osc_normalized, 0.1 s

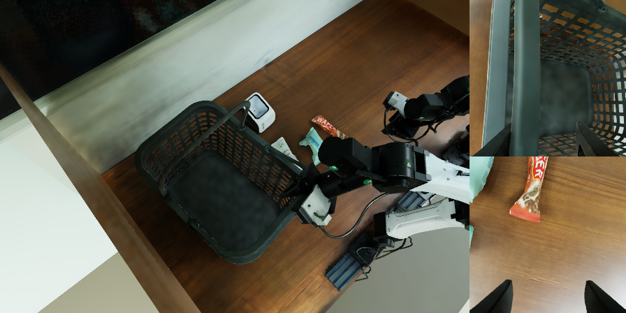R 217 -2 164, 45 9 -89, 20 -98 1, 48. L 217 480 329, 37 61 -71, 84 11 53, 42. Camera 121 720 1011, 35 -28 -89, -64 -77 -1

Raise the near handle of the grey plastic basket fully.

[0.000, 0.000, 0.000, 0.000, 0.000, 0.000, 0.03, 0.052, 0.011, 0.106, 0.001, -0.057, -0.004, 0.16]
